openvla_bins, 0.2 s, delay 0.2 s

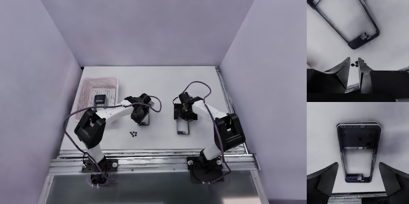R 199 114 1008, 1 28 96, 100 4 -2, 91. L -96 127 985, 10 35 93, 82 51 -28, 20. Camera 961, 1 -52 -85

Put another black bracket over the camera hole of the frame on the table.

128 128 128 128 128 128 255 126 139 137 127 133 134 56
